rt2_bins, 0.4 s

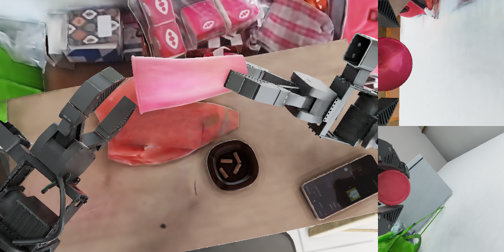R 397 -65 256, 29 89 34, 71 3 -70, 58. L 405 80 258, 67 -74 1, 0 0 100, 108. Camera 168 31 782, 28 -4 -96, -16 -99 0

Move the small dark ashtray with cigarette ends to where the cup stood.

0 120 99 118 56 132 124 155 110 124 103 174 101 89 0
